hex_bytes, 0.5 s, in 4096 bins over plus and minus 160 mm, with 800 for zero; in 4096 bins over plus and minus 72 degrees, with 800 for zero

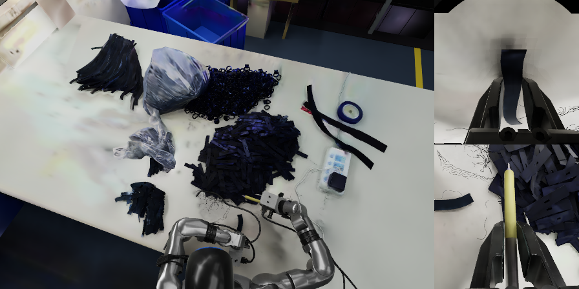R 160 989 274, -59 72 36, 36 -16 92, 12. L 56 1079 142, 3 99 13, -97 0 23, 20. Camera 1091, -2 88 48, 100 2 0

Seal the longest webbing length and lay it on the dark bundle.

800800800800800800FFF7F67FC7FC800800800FFF
